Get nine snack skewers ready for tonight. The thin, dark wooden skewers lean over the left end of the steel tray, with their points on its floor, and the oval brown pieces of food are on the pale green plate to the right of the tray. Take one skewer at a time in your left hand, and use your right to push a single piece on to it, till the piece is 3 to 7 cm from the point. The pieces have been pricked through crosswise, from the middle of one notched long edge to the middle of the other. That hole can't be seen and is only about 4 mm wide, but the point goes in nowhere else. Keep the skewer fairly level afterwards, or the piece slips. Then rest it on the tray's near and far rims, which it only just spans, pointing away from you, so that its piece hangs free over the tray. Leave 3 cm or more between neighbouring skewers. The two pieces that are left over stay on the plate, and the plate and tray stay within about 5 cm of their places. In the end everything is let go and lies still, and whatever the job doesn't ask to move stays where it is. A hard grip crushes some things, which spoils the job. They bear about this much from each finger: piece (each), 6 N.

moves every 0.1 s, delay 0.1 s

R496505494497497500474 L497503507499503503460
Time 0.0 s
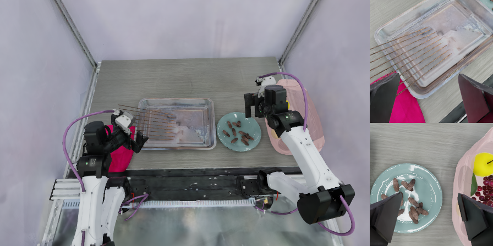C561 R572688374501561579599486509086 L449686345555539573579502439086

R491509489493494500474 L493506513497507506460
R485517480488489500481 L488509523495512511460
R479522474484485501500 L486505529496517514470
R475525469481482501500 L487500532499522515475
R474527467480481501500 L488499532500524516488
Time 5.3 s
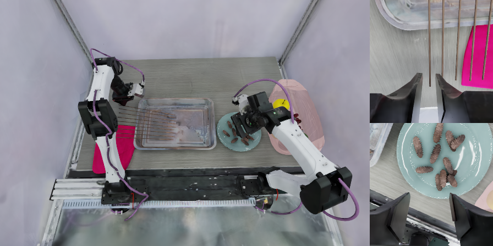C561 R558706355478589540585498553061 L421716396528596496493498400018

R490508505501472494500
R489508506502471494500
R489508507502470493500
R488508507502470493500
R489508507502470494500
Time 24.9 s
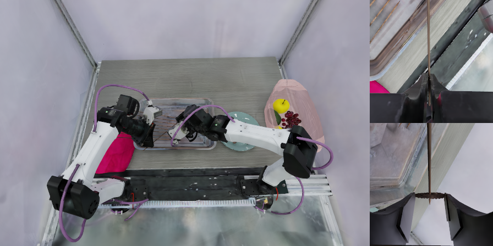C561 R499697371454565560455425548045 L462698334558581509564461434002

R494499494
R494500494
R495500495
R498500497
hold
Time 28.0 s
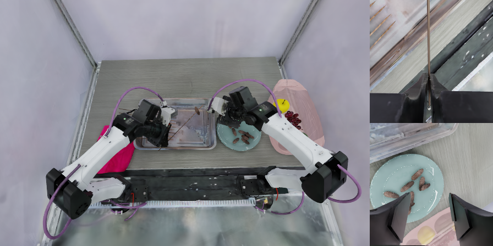C561 R545696369468580551529456585060 L478700336551583521573470439002

R528517487484510510500 L531518524507472508499
R525515487485509510500 L528515524508473507499
R525514488485509510500 L532510526510473506499
R524513488485509511500 L535504529513473505499
R521512489486508510500 L533501529513474504499
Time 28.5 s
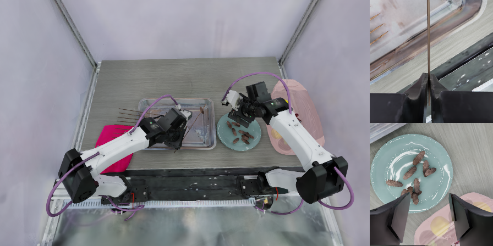C561 R557700369470584545546471584060 L492707338536587533587481454002

R521512491486509511500 L534504527513474504499
R520510492486509512500 L532505526513473505499
R519507494487508511500 L529504526512475505499
R515505495489507510500 L528505523512476505499
R508504494491503509500 L520505521511477506499
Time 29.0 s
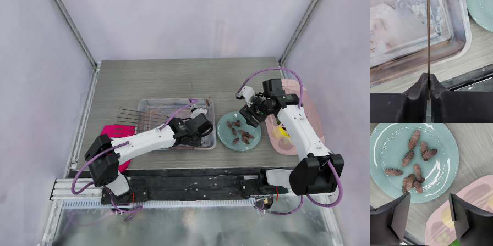C561 R569703368470587538563488577060 L509711344523585547595490471002

R505503493493502509500 L515504519510478507499
R504503493494502508500 L510503516509481507499
R501502494496500507500 L501502512508485506499
R498501494497498506500 L496502511508487507499
R496501495498497505500 L496501510507488507499
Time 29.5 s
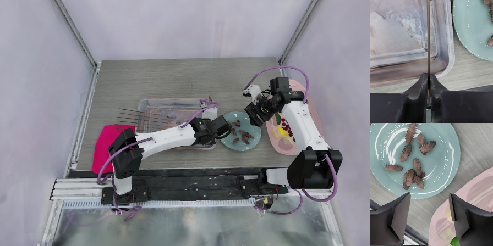C561 R573704368468588535568496573060 L519713348512583554599494487002

R495500496498497505500 L498501510507489506499
R495500496498497504500 L498502509507490506499
R496500496499497504500 L495503508507491507499
R497501496499498503500 L496501509507491507499
R498501497499498503500 L497501509507491506499
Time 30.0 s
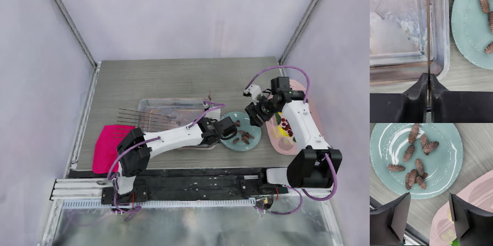C561 R572704367465588533568499574060 L522714349507582557600496494002

R498501497 L493501508506492506499
R499501498 L490500507506493506499
L488499507506495506499
L489499507506495505499
L489499507506496505499
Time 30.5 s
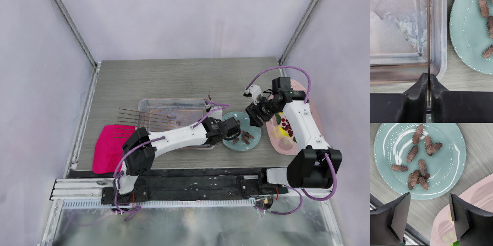C561 R572704367463587532566501575060 L523714349504582558600497497002

L490499506506496505499
L491499506505496505499
L492500505504497504499
L495500504503498503499
L497499503
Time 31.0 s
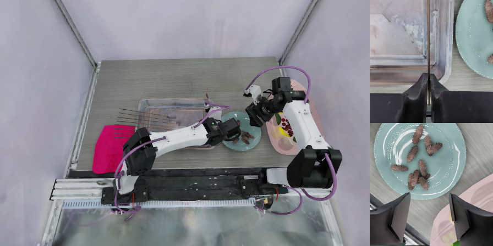C561 R572704367463587532566501575060 L521714351499580561600501500002

hold
hold
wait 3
L502511499498501499499
L503520500
L504524500497501499499
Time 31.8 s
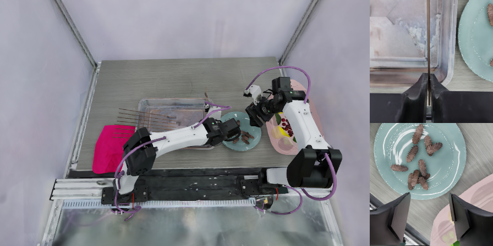C561 R572704367463587532566501575060 L521714351498578562600502501002

L503529499496501500499
L503527498495501500499
L503524497495501499499
L503520497494501499499
L503518496495501498499
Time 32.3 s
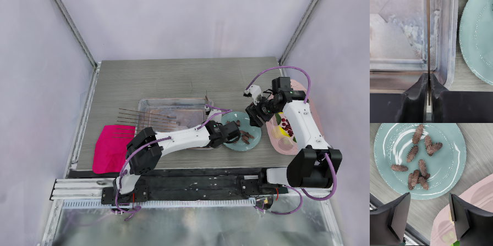C561 R572704367463587532566501575060 L522721351497579561600503501002

L502518496494501499499
L502518497494501498499
L501519496493501499499
L500517497494501499499
L499514498494500499499
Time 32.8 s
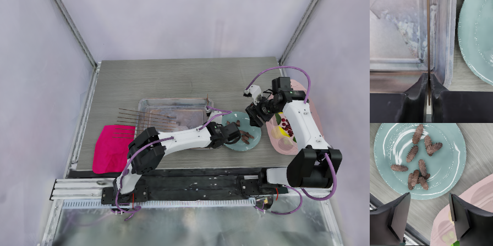C561 R572704367463587532566501575060 L523724351498581559600503500002

L498511499495500499499
L498510499496500499499
L498509499496500499499
L498509499496500499499
L498508499497500499499
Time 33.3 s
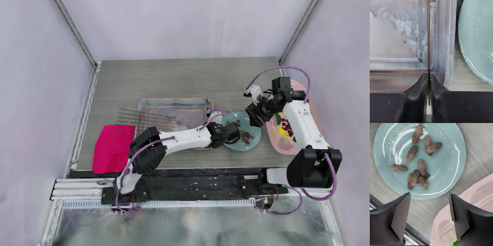C561 R572704367463587532566501575060 L523725350498582557600502500002

L499506499
L500503499
hold
hold
hold
L501500499500501500517
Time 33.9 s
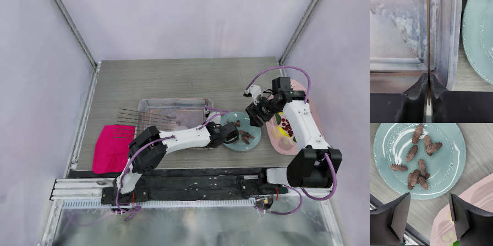C561 R572704367463587532566501575060 L522727350498583555600502501002

L501500499500500500517
L501500500500500500514
hold
L499494500
L499488500
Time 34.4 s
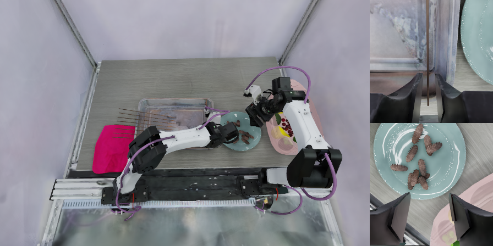C561 R572704367463587532566501575060 L523727350499583555600501500017

L499478500
L500468500
R497504500500497497500 L498465502500502500500
R495507499499493495500 L493467503500503501500
R491512499499488492500 L477474506499509502500
R487516500499483490500 L464473513498515502500
